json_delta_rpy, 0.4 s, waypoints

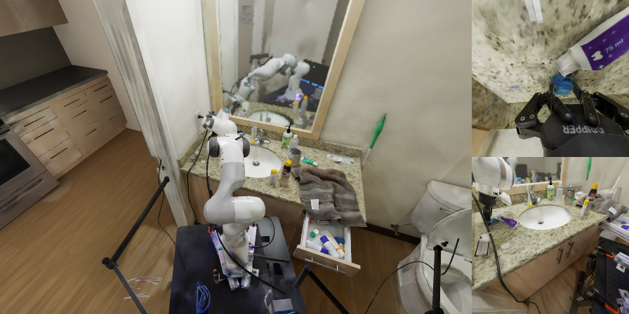R 841 91 11, 24 34 -91, -81 59 1, 55. Camera -487 50 1028, 73 -8 -67, -11 -99 0

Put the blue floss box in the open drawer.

{"arm": {"position": {"x": 2.8, "y": -1.4, "z": 5.0}, "rotation": {"roll": -0.1, "pitch": -0.3, "yaw": 0.0}}}
